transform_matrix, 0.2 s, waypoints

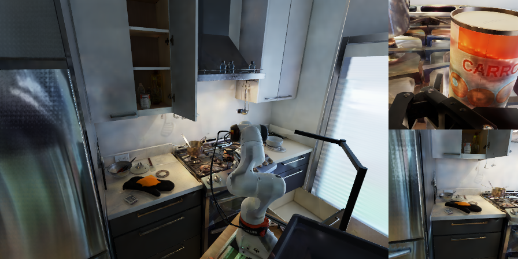R 526 -613 78, 87 -42 -26, -43 -90 2, 88. Camera -274 707 870, 64 -70 -33, -74 -68 0
matrix: 0.244 -0.427 0.871 0.526 -0.089 -0.904 -0.418 -0.613 0.966 0.024 -0.258 0.078; gripper: 0.088

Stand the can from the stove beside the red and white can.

matrix: 0.236 -0.430 0.871 0.528 -0.114 -0.903 -0.415 -0.614 0.965 -0.001 -0.262 0.078; gripper: 0.087
